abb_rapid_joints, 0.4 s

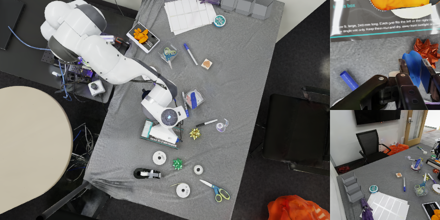R joints -34 31 9 -102 -5 130 -110, 580 -287 145, -3 3 -100, -100 8 4, 21. Camera 601 -371 1312, -4 12 -99, 96 30 0
MoveAbsJ [-34.5,31.0,8.8,-101.9,-5.0,130.3,-110.0], vmax, fine, tool0;
g_MoveTo 20.6;

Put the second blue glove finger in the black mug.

MoveAbsJ [-34.6,20.0,9.1,-119.4,-4.2,139.0,-108.2], vmax, fine, tool0;
g_MoveTo 0.0;
